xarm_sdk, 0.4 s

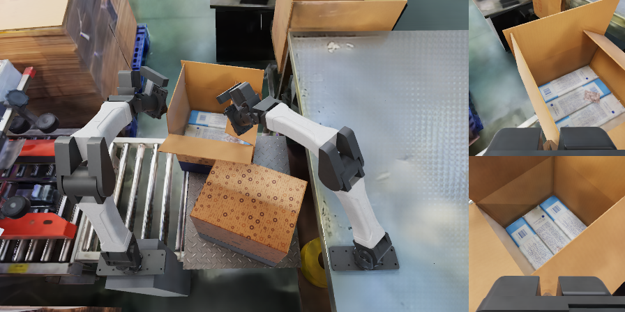R 434 26 382, 44 41 -80, 65 -76 -3, 0. L 493 279 427, 63 -43 -65, -58 -82 -2, 0. Camera -122 46 1212, 48 -1 -88, -2 -100 0
right.set_servo_cartesian([433.8, 26.0, 381.8, -177.6, -37.2, 39.1])
right.set_gripper_position(0)
left.set_servo_cartesian([493.4, 278.8, 426.7, -178.1, -49.6, -36.6])
left.set_gripper_position(0)

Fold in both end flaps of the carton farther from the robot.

right.set_servo_cartesian([463.0, 23.3, 323.7, -180.3, -37.2, 34.8])
left.set_servo_cartesian([489.0, 220.0, 385.7, -180.1, -36.9, -28.9])
